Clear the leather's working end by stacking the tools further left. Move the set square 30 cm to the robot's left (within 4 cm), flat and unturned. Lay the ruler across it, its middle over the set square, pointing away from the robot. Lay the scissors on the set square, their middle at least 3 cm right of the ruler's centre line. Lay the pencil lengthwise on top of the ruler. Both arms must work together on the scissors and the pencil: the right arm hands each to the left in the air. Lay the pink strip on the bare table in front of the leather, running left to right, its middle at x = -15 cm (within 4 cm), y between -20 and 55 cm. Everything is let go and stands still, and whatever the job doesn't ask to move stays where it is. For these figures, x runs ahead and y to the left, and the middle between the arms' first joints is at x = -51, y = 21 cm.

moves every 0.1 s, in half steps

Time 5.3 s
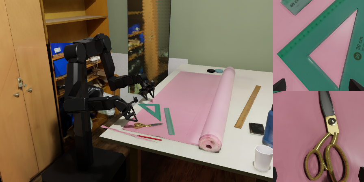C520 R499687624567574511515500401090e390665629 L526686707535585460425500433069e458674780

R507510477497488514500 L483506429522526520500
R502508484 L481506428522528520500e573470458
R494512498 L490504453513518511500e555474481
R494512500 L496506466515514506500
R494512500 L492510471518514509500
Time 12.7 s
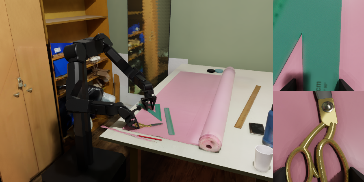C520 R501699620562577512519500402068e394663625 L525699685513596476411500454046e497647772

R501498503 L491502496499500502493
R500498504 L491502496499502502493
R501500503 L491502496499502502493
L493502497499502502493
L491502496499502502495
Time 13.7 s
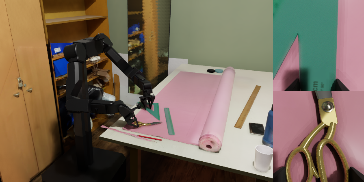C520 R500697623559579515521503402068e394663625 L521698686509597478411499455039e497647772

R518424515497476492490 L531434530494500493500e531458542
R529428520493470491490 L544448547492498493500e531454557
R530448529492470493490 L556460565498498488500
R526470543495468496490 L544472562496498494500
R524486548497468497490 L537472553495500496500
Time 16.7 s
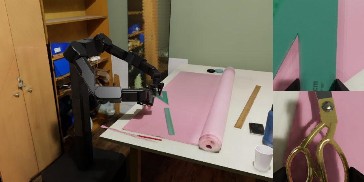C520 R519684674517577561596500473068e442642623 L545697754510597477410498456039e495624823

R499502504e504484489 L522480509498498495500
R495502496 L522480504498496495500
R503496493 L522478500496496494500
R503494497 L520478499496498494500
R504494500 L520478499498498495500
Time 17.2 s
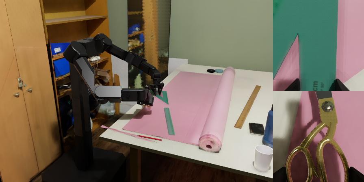C520 R518685675516577562597501474068e443640623 L545697755510597477410499456039e494624823

R503496499 L522478500498496495500
L518482498
L511490500
L506492500
L506492500
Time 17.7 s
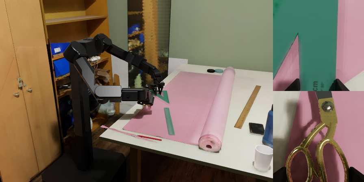C520 R519684675517577561596500474068e443640622 L546696755511597477411499454039e494623823

L505494498
L505494498
L503496497
hold
hold
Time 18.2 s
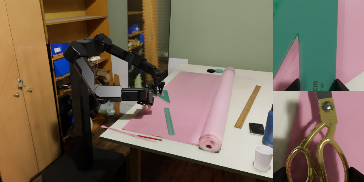C520 R519684675517577562596500474068e443640622 L547695755512597477411500454039e494623823

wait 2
L499510497500502500490
L497520497
L496526499
L493528502
L491526496
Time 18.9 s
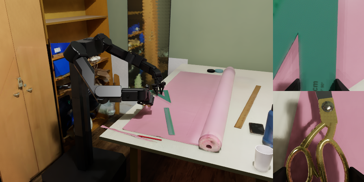C520 R519684675517577562596500474068e443640622 L549696757514596476412501453039e494623823

L488526491
L487522490
L484520492
L485518494501504503516
L485518494501504503516
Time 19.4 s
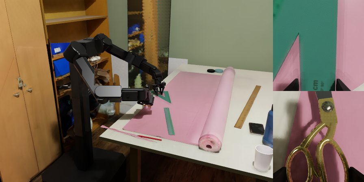C520 R519684675517577562596500474068e443640622 L549697756514596476411501454047e495624823

L485518494501502503513
L485518494
L485516494
L491512494
L497504497
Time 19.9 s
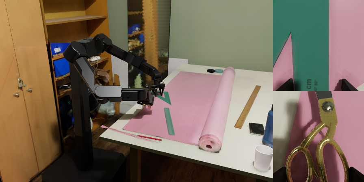C520 R519684675517577562596500474068e443640622 L548699755513596476411500455054e494624822

L500484500
L500468500
L501444496496504499500
L502426490493508497500
L508416486490512492500
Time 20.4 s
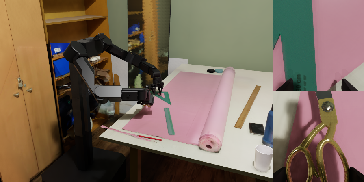C520 R519684675517577562596500474068e443640622 L545693753510596475409498459054e494623823

L510416476487516490500
L496438455486518492492
L490454449486516492492
L487466439485518494495
L488472433485520494500
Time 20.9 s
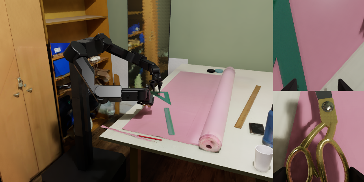C520 R519684675517577562596500474068e443640622 L542684744509593464404498473046e495621823

L489474425485520494500e511522472
L485476428485520494500e509522471
L485478430484518496500
L482486437488518497500
L483486435486518497500
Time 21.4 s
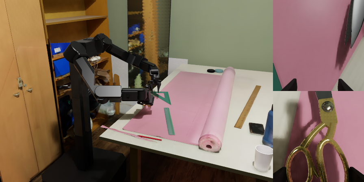C520 R519684675517577562596500474068e443640622 L538681729505588453401499488046e498625817

L483486435486518497500
L487486439488518497500
L492484439488518497500
L493484437488516497500
L492484439488516497500
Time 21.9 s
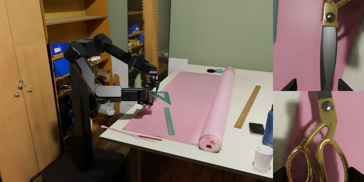C520 R519684675517577562596500474068e443640622 L531680711496582443400499506046e501629808

L498488463494510498500
L502488468496508499500
L501488470494508500500
L501488464492508499500
L500490472494506498500
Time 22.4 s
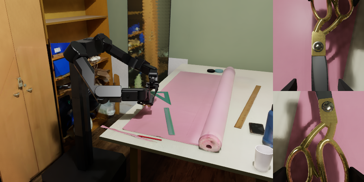C520 R519684675517577562596500474068e443640622 L528679703490578439401499515046e503630801

L505490481496504499500
L506490485496504499500
L507488483497504497500
L505488483497504497500
L505488483496504499500
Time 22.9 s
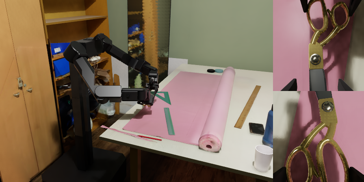C520 R519684675517577562596500474068e443640622 L527678699488577437402500518046e504631798

L504488484498504499500
L505490487498504499500
L507488492e501504492
L510490497e499504497
L512490498
